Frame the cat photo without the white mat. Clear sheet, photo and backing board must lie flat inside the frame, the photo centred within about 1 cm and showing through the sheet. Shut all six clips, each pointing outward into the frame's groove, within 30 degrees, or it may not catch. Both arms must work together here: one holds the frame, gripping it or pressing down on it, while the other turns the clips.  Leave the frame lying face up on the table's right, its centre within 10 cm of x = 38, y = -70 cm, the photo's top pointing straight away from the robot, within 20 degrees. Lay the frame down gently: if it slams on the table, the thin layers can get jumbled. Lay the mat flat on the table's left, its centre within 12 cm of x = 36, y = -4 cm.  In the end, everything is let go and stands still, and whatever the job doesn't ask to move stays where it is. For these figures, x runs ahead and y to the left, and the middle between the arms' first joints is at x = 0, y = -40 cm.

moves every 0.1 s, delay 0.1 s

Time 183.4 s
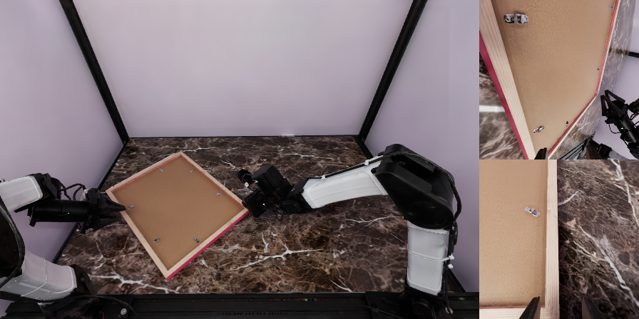C542 R505660376454571553575499566034 L411644355568562539544423545029

R474486505506496507500
R475486505506497507500
R475487505506497507500
R476486504505497506500 L499502500
R477483504505497506500
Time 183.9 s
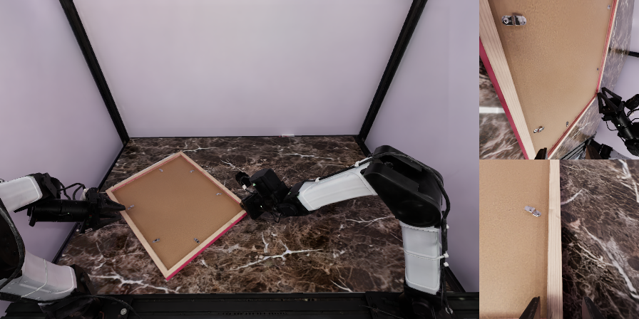C542 R503663376453570553575499567034 L411644355568562539545422545029

R479481504505497506500
R480480503505497506500
R481481502505497506500
R481481502505497506500
R481481502505497506500
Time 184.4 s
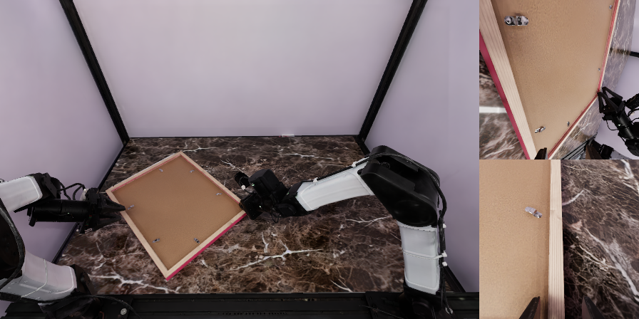C542 R502662377452570554574500567034 L411644354568562539545423545029

R483483502505497505500
R488488502503498504500
R495495501
hold
R501502500
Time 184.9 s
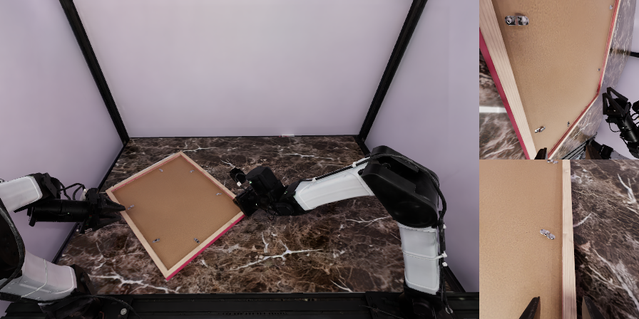C542 R497658377447564555573501569034 L411644354568562539545423545029

R501502500
R501502500
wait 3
R505505501
R508509502
R510512502
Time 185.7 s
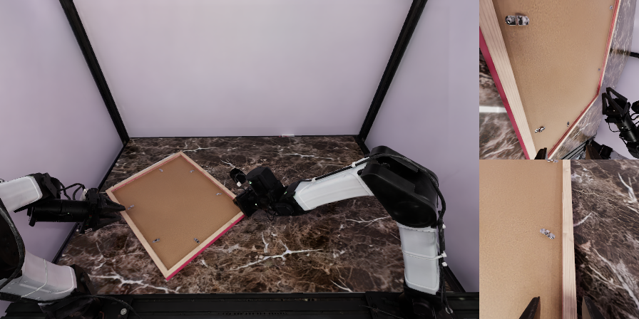C542 R497658378447564555573500569034 L411644354568562539545423545029

R510513500
R511517500
R511519500
R511520501
R512521501
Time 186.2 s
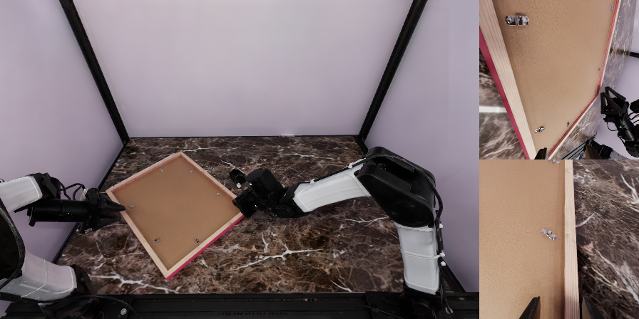C542 R497660377446563555572501570034 L411644354568562539545423545029

R511520501
R511517501
R511513501
R511510500
R512510500
